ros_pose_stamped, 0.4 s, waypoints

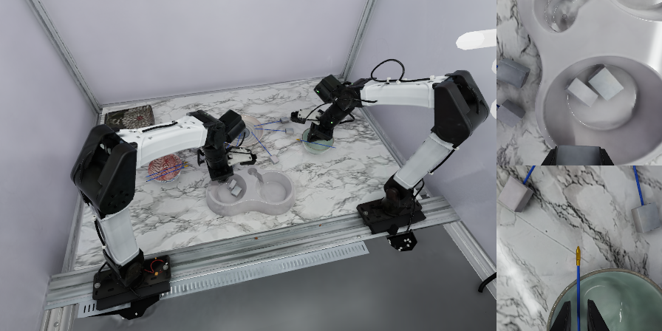R 292 -236 87, 22 31 -92, 85 -53 2, 13. L 211 99 93, 10 -10 -99, -100 -2 -10, 31. Camera -263 151 768, 58 -16 -80, -27 -96 0
right_pose: {position: {x: 0.2918, y: -0.2357, z: 0.0870}, orientation: {x: -0.857, y: -0.478, z: -0.174, w: 0.085}}
right_gripper: {position: 0.0129}
left_pose: {position: {x: 0.2107, y: 0.0994, z: 0.0927}, orientation: {x: 0.710, y: -0.701, z: 0.071, w: 0.001}}
left_gripper: {position: 0.0308}

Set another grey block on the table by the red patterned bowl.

right_pose: {position: {x: 0.2920, y: -0.2360, z: 0.0870}, orientation: {x: -0.857, y: -0.478, z: -0.175, w: 0.085}}
right_gripper: {position: 0.0127}
left_pose: {position: {x: 0.2831, y: 0.1449, z: 0.0969}, orientation: {x: 0.854, y: -0.516, z: 0.065, w: 0.009}}
left_gripper: {position: 0.0169}
